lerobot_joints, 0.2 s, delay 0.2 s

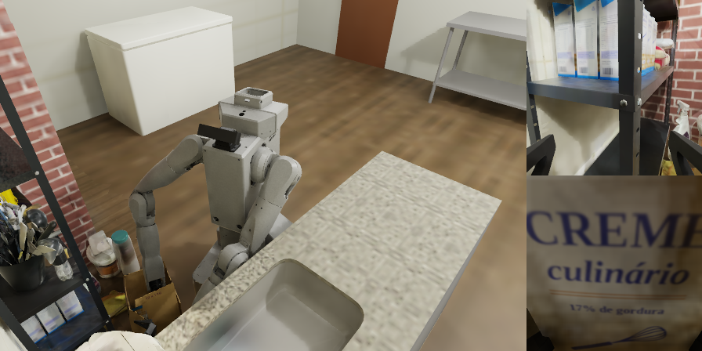R joints -29 -44 93 63 -42 -39 15, 304 -336 -353, -17 -3 -99, 77 -63 -11, 66. L joints 41 -12 -19 -8 19 -46 72, 638 -197 -8, 14 -97 21, -99 -15 -1, 89. Torso joints -599. Base. Camera 1124 625 1402, -72 -33 -61, -41 91 0
{"right_j1.pos": -29.0, "right_j2.pos": -43.6, "right_j3.pos": 92.6, "right_j4.pos": 63.4, "right_j5.pos": -41.7, "right_j6.pos": -39.3, "right_j7.pos": 15.0, "right_grip.pos": 73, "left_j1.pos": 40.6, "left_j2.pos": -12.2, "left_j3.pos": -18.6, "left_j4.pos": -7.5, "left_j5.pos": 18.8, "left_j6.pos": -45.8, "left_j7.pos": 72.3, "left_grip.pos": 99, "t1.pos": -598.9, "forward.pos": 0.0, "left.pos": 0.0, "turn_left.pos": 0.0}

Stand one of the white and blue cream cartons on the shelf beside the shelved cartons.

{"right_j1.pos": -30.4, "right_j2.pos": -42.6, "right_j3.pos": 93.3, "right_j4.pos": 60.4, "right_j5.pos": -40.7, "right_j6.pos": -39.3, "right_j7.pos": 16.2, "right_grip.pos": 56, "left_j1.pos": 40.6, "left_j2.pos": -12.2, "left_j3.pos": -18.6, "left_j4.pos": -7.5, "left_j5.pos": 18.8, "left_j6.pos": -45.8, "left_j7.pos": 72.3, "left_grip.pos": 99, "t1.pos": -598.9, "forward.pos": 0.0, "left.pos": 0.0, "turn_left.pos": 0.0}
